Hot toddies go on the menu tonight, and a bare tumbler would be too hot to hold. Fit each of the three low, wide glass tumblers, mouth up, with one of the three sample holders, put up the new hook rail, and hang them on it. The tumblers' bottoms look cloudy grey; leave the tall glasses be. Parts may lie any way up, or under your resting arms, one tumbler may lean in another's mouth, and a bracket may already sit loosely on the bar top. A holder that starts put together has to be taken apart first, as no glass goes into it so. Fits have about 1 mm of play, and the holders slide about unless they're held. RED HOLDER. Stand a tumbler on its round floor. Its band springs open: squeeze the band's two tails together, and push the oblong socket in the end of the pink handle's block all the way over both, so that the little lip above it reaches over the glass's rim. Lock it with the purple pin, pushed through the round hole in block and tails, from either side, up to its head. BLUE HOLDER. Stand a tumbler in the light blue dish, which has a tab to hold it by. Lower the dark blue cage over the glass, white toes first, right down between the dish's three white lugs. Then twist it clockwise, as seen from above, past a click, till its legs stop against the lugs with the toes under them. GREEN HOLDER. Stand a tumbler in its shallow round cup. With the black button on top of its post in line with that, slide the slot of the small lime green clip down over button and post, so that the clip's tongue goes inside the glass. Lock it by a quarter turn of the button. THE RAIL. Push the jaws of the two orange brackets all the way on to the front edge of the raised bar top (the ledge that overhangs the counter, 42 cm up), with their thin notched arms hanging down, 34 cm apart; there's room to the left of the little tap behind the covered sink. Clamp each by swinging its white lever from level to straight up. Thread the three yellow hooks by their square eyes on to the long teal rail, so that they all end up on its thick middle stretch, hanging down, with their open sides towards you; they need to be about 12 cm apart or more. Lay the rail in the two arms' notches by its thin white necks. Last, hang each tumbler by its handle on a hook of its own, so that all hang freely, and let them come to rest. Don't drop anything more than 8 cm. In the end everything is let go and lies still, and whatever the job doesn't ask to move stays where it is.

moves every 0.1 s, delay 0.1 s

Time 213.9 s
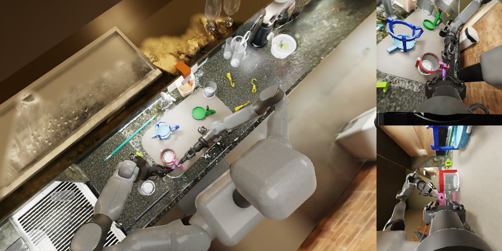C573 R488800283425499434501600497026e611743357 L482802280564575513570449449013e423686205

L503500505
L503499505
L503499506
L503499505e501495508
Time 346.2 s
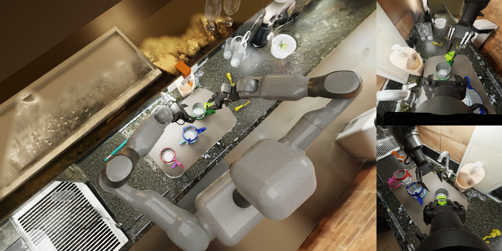C573 R529786364447585504508500600034e639668336 L510792360551577539560500420089e437693262

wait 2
R500504500 L501503499499500501500
R500508500500499500490 L503505499499500502500
R501507500 L506509502
R501504501 L508511503
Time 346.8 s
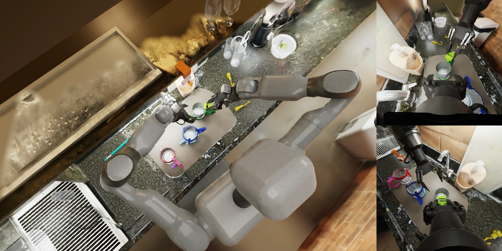C573 R529788364447585504507500600034e639669337 L510794361550578538560500420089e437694263

R500502501 L508513505e500517506
R500503501 L508512506e500519505
R500503501 L509511506
R500502501e503506502 L509511506
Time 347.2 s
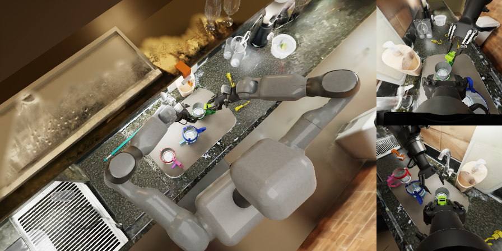C573 R529789364447585503507500600034e639670337 L513799363550578538560500420089e438699266

R500502501e503507502 L508510506
R499502501 L508510506
R500502501 L507510506e502516505
R500503501 L508511505e501518504
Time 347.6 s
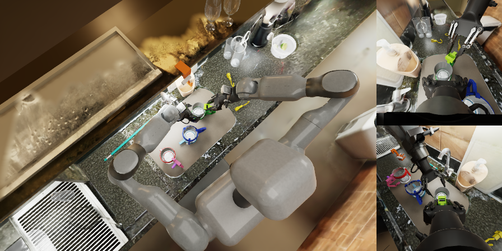C573 R529790364447585504507500600034e639671338 L516803365550578538560501420089e440703269

R500503500 L508510505
R500502500 L507508506
R500501500 L506507505
R500501500 L506507504
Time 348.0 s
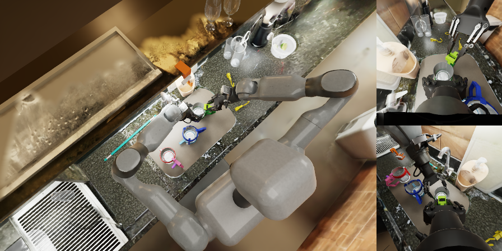C573 R529791364447585504507500600034e639672338 L519807367550578538560500420089e441708271

R500502500 L505506504e501512502
L505506503e501512501
L504504502
R499503500 L502502501
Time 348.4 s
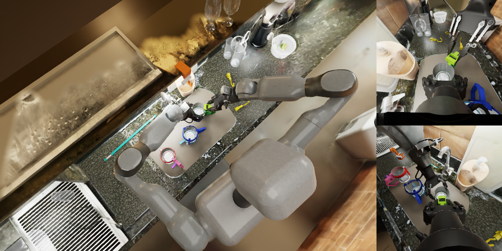C573 R529791364447585504507500600034e639673339 L520809368550578538560500420089e442711271

R499505500e502507503 L502500501
R500506500e502508503 L502500500
R500504500
R500504500
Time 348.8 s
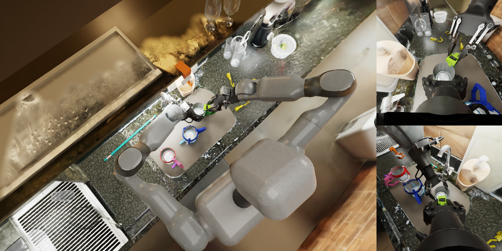C573 R529793364447585504507500600034e639674340 L520809368550578538560500420089e442712272

R500504500
R500505500 Le498505498
R500505500 Le498506497
R500504500
